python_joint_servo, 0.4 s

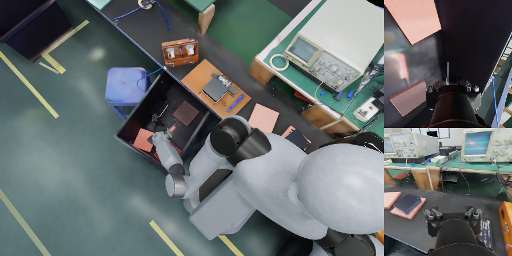R joints -116 72 70 135 24 -32 -38, 303 -322 137, 78 24 -57, 29 -96 -1, 90. L joints 99 -90 -83 -69 -149 10 -5, -17 677 -190, 39 68 -62, -13 71 69, 30. Camera -192 189 1114, 19 19 -96, 69 -72 0
right.servo_j([-2.021, 1.251, 1.220, 2.348, 0.411, -0.551, -0.670])
right.gripper.move(0.090)
left.servo_j([1.721, -1.572, -1.453, -1.211, -2.601, 0.170, -0.089])
left.gripper.move(0.030)

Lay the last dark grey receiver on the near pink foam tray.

left.servo_j([1.767, -1.583, -1.433, -1.273, -2.597, 0.174, -0.089])
left.gripper.move(0.012)
